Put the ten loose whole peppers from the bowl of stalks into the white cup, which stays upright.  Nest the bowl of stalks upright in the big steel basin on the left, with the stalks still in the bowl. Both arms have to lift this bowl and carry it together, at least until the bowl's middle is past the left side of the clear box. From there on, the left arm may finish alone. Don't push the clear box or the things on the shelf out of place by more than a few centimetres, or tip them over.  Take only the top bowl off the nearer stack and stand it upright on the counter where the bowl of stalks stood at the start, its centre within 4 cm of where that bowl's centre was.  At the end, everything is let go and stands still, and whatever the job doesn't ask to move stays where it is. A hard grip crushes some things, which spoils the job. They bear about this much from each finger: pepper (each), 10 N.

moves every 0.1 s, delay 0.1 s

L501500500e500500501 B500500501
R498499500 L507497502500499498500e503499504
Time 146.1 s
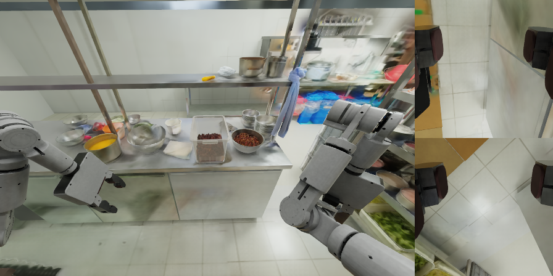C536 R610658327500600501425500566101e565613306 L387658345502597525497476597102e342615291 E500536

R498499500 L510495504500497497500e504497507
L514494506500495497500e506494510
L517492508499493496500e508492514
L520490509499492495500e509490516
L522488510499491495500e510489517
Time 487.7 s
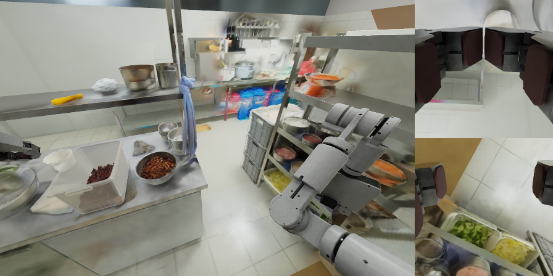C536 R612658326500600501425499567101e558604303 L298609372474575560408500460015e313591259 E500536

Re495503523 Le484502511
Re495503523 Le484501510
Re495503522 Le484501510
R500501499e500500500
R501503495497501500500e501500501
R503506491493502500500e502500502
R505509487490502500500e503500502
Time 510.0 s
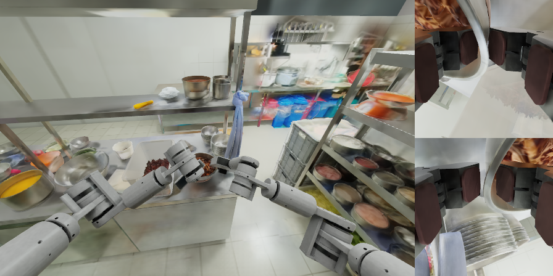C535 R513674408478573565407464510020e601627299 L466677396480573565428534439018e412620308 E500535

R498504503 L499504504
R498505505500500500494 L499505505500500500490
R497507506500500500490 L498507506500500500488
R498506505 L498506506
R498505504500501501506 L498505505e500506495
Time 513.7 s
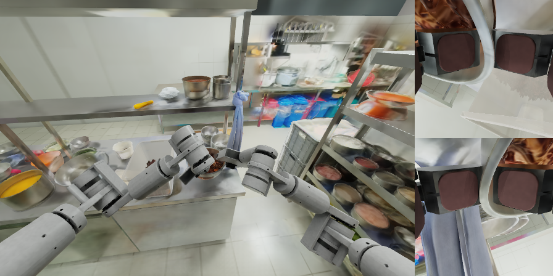C535 R523655401480573565407465511004e603624302 L475658389480574565428534440004e422610312 E500535

R501487497 L502486500e497488507
R501485498500502500500 L502485501500501500500e497485509
R501484499 L501484502500502500500
R500485498 L502485501
R501485498500501500500e490497502 L501485501500501500500
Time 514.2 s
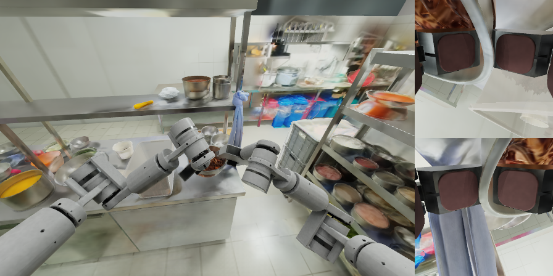C535 R524649399482573566407465514004e600622303 L476651388482574565426534442004e423604315 E500535

R501484498e488496502 L502485501
R499488498500501501500 L501488501501501499500
R501488499 L501488501e496490506
R501487498500502500500 L502486501500501500500e497486506
R501485499 L501484503500501500500
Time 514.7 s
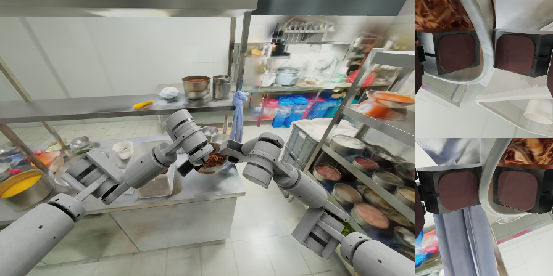C535 R525642398483573566408465516004e596620305 L477645388484573566425534444004e422600317 E500536

R500484499 L501485502500502500500
R500484498500501500500 L501485501
R500485498 L501485501
R500485499501502500500 L501485501501501499500
R501488499e491495502 L501488501e496489505
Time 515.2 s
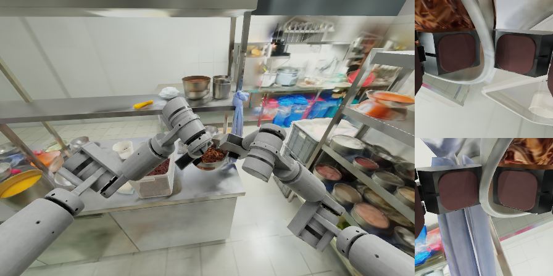C535 R526635397485573566408465518004e593615308 L477637389485573566423534445004e423594319 E500536

R500488499 L501488502500501500500e497487505
R500486498500501500500 L500485503
R500484499 L501485501500501500500
R500485499500501500500 L502485501
R501485498 L501485502500501499500
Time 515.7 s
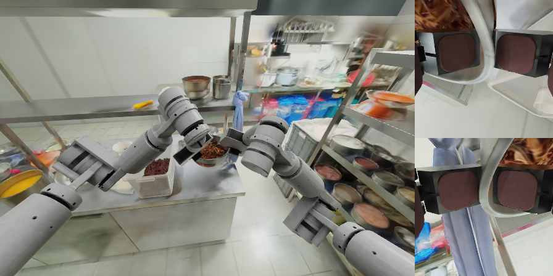C535 R526628397487573567409465520004e589612310 L478630390486573567422534447004e422589320 E500536

R501484498500502500500 L501485501500502499500e496486504
R500485499 L501485501
R499488499 L500487502
R500494500 L500494501
R500498500
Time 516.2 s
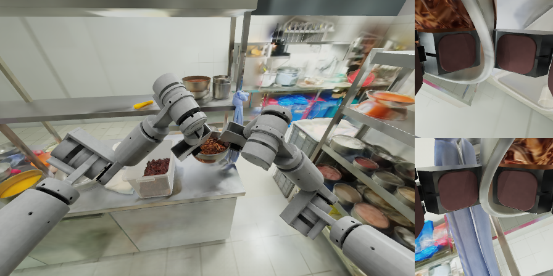C535 R527621396488573567409465522004e586607312 L478624390488574567421534449004e421584322 E500536

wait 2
B500505501
B500510502
B500515503
B500518504
B501519505
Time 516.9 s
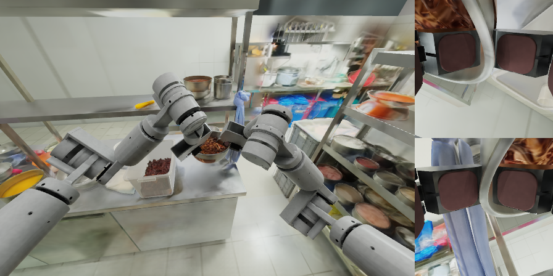C535 R526621396488573567409465522004e586607312 L478624390488574567421534449004e421584322 E500536

B501520505
B502520505
B502520505
B502520505
B502520505
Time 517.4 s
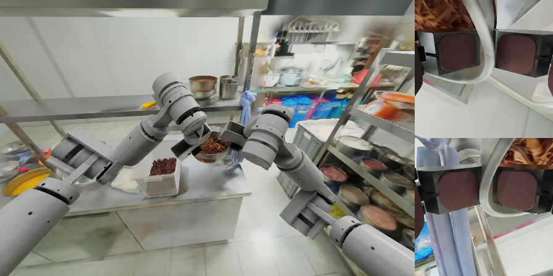C535 R528618403488573567409465522004e588603319 L479620397488574567421534448004e423580328 E500536

B502520505
B502520505
B502519505
B502519505
B502519506
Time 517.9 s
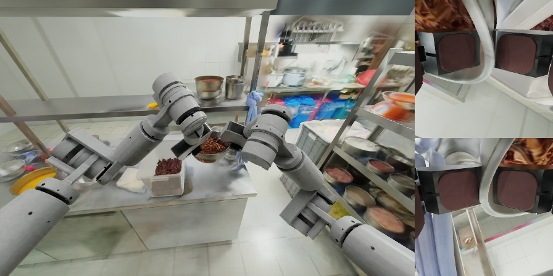C535 R525619399488573567409465522004e584604315 L476622393489574567421534449004e419581325 E500536

B502520505
B502520505
B502520505
B501520505
B501520506
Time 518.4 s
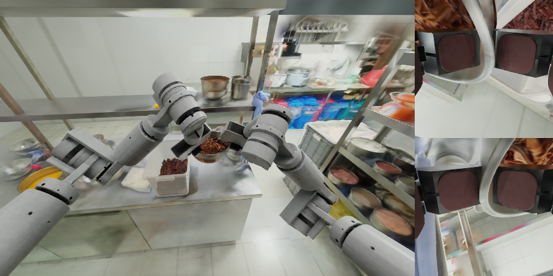C535 R525619397488573567409465522004e585604314 L477621391488574567421534449004e420581323 E500536

B501520506
B502520505
B502520505
B502519505
B502519505
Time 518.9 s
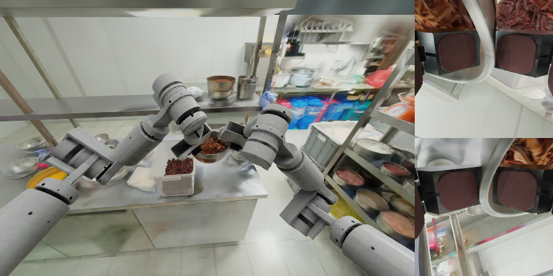C536 R526621393487573567409465521004e587606310 L478623387488574567422534448004e422583318 E500536

B502519505
B502520505
B502520506
B502520505
B502520505
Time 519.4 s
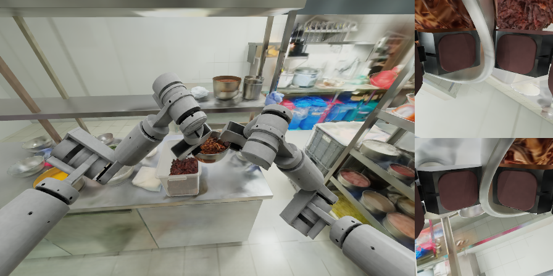C536 R528619396487573567409465521004e588604313 L479622390488574567422534448004e423581321 E500536

B502520505
B502520505
B502520505
B502519505
B502519505
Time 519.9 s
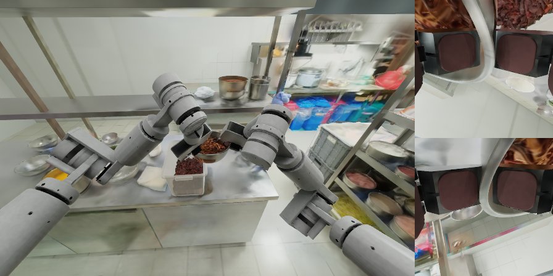C535 R529618398487573567409465520004e589603316 L480620392487574567422534447004e424580323 E500536

B502519506
B502520506
B502520505
B502520505
B501520505
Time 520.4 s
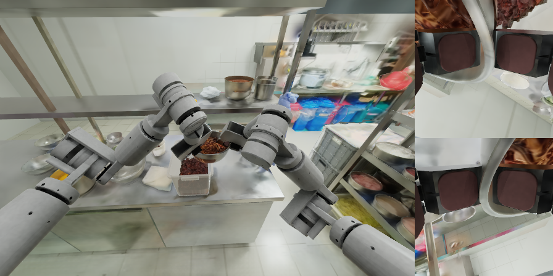C535 R527618399487573567409465521004e588603315 L479620392488574567422534448004e423580324 E500536

B501520505
B501520505
B502520506
B502519506
B502519505
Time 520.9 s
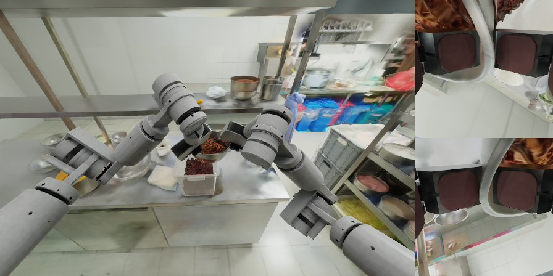C536 R529618401488573567409465522004e588604317 L480621395489574567421534449004e423580327 E500536

B502519505
B502520505
B502520505
B502520505
B502520505
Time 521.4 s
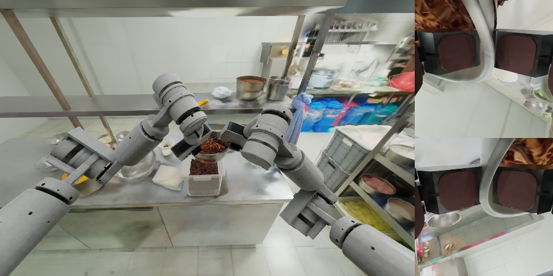C536 R526622398487573567409465520004e587607316 L478625392487574567422534447004e422584323 E500536

B502520505
B502519505
B502519506
B502519506
B502520505
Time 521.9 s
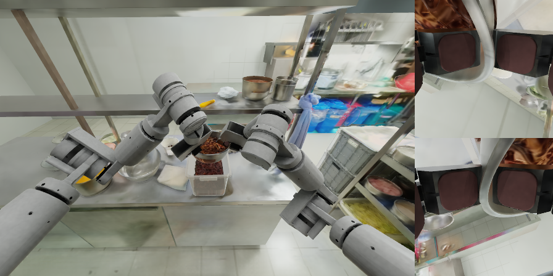C536 R526619398488573567409465522004e585604314 L477622392489574567421534449004e420581324 E500536

B502520505
B502520505
B502520505
B502520505
B502519505
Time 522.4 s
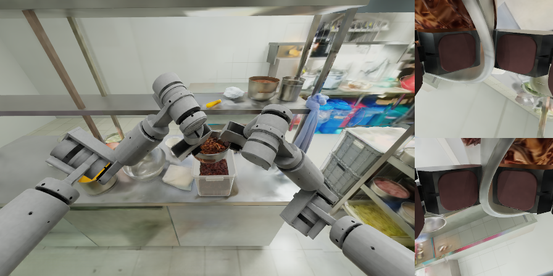C535 R525616402487573567409465521004e585602318 L476619395488574567422534448004e420579326 E500536

B502519505
B502519505
B502520506
B502520505
B502520505
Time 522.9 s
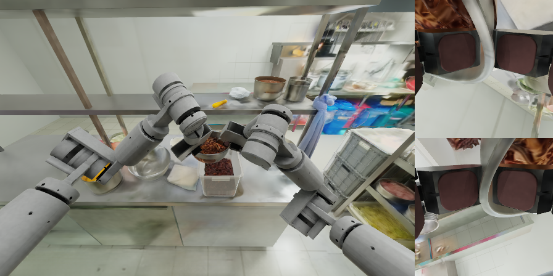C535 R524616401488573567409465521004e584602317 L476619395488574567422534448004e419579326 E500536

B502520505
B502520505
B501519505
B501519506
B501519506
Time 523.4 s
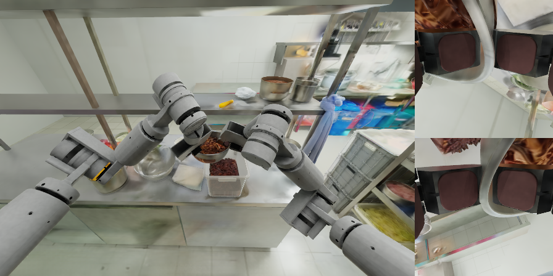C535 R527618397488573567409465522004e586603313 L478620391488574567421534448004e421580323 E500536

B502520505
B502520505
B502520505
B501520505
B501520506
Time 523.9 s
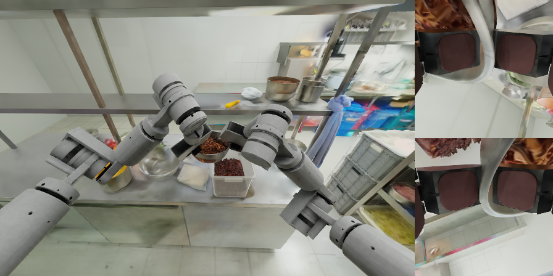C535 R524615398488573567409465522004e583600314 L475617392488574567421534449004e418577324 E500536

B501520505
B501520505
B501519505
B501519505
B501519505
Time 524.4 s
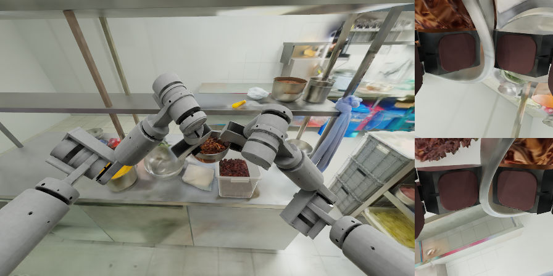C535 R527618400487573567409465521004e587603317 L478620393488574567422534448004e422580324 E500536

B501519505
B501520505
B501520506
B501520506
B501520505
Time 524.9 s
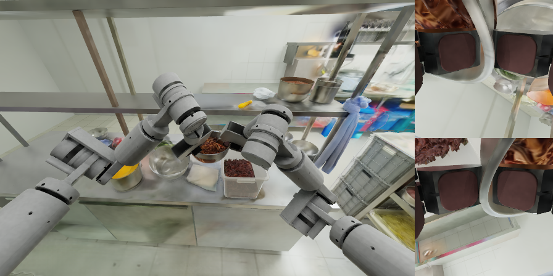C535 R525617399487573567409465521004e586602316 L477619393487574567422534447004e421579324 E500536

B501520505
B501520505
B500520505
B500520506
B500519506
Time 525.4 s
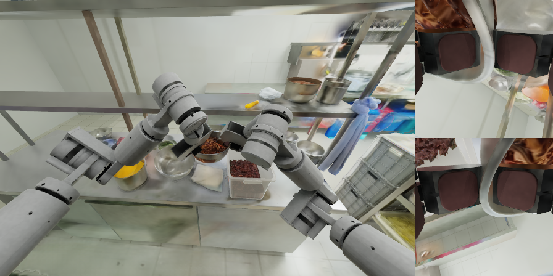C535 R527614399488573567409465522004e586600315 L478617394489574567421534449004e421577326 E500536

B500519505
B500519505
B500520505
B500520505
B500520505
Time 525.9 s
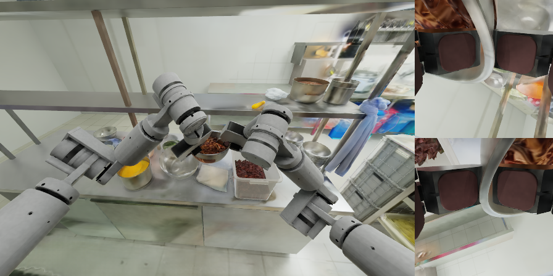C536 R524620397488573567409465522004e583606313 L475623391488574567421534448004e418583323 E500536

B500520506
B500520506
B500520505
B500520505
B500520505
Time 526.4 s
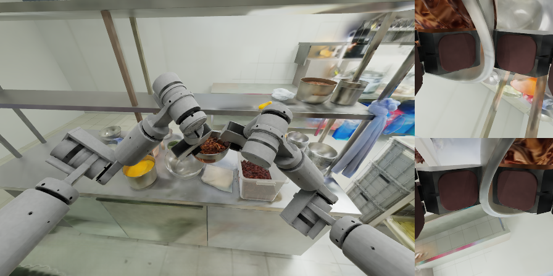C535 R527619399488573567409465522004e586604315 L478622393489574567421534449004e421581325 E500536

B500520505
B500519505
B499519505
B499519505
B499520505
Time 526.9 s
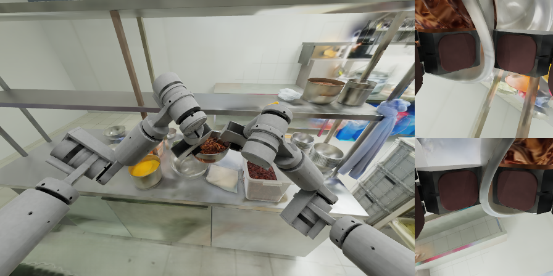C536 R526619397487573567409465521004e586604314 L478622391488574567422534448004e421581322 E500536

B500520505
B500520506
B500520506
B500520506
B500520505
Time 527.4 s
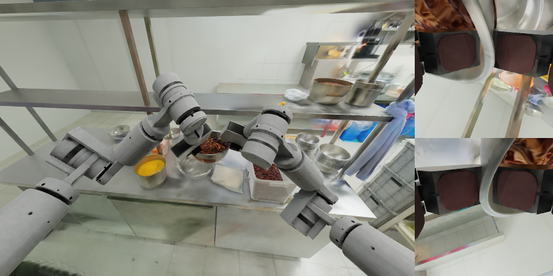C535 R526619399488573567409465522004e586605316 L477622394488574567422534448004e421581325 E500536

B500520505
B500520505
B500520505
B500520505
B500520505
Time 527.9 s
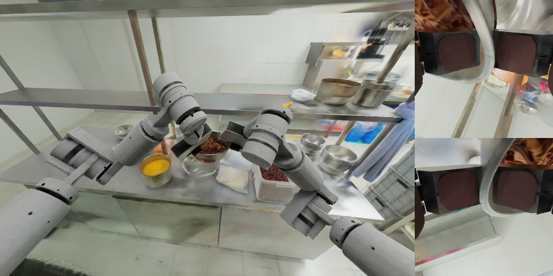C535 R527619399488573567409465522004e587604315 L479621393488574567422534448004e422581324 E500536

B500520505
B500519505
B500519506
B500519506
B500520505
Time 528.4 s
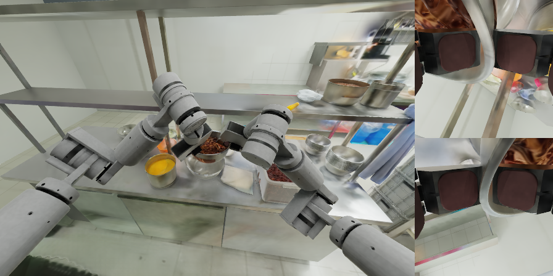C535 R527619398487573567409465521004e587604315 L478622392488574567422534448004e422581323 E500536

B500520505
B500520505
B500520505
B500520505
B500520505
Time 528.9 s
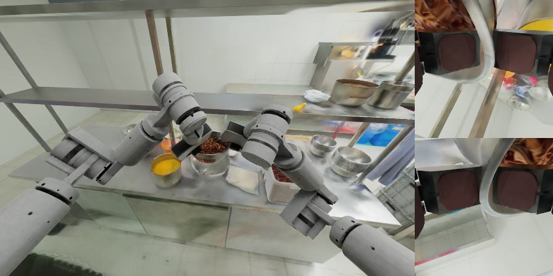C536 R528618396487573567409465521004e588604312 L479621390488574567422534448004e423580321 E500536

B500520505
B499520506
B499520506
B499520505
B500520505
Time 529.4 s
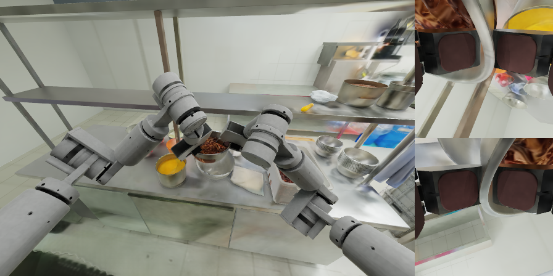C534 R526614400487573567409465521004e587600317 L478617394488574567422534448004e422576325 E500536

B500515504
B500510503
hold
hold
hold
